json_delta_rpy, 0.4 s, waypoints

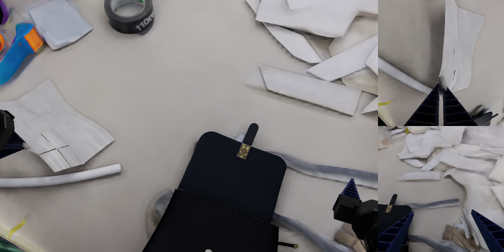R 432 -212 222, 78 14 -61, 17 -99 -2, 103. L 260 421 86, 36 -7 -93, 91 -17 37, 8. Camera 149 -8 879, 34 17 -92, 45 -89 0

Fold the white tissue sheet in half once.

{"left": {"position": {"x": -7.6, "y": -0.6, "z": 19.3}, "rotation": {"roll": -0.1, "pitch": 0.1, "yaw": -0.1}, "grip": 0.00}}
